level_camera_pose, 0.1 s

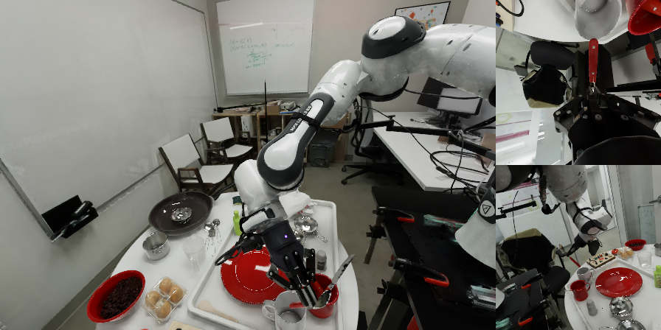R 95 445 247, 36 57 -74, 90 0 44, 9. Camera 669, -3 44 90, 100 8 0
R524611312536557426590500544009

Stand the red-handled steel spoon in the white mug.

R523612312536556426590500544000
